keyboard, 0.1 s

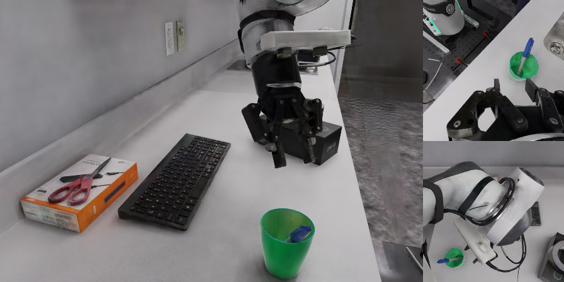R 131 234 439, 18 81 -55, -93 -5 -38, 47. Camera 380, 0 42 91, 100 0 0

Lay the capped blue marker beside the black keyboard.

> a2 f1 s5 k1 l1 x1
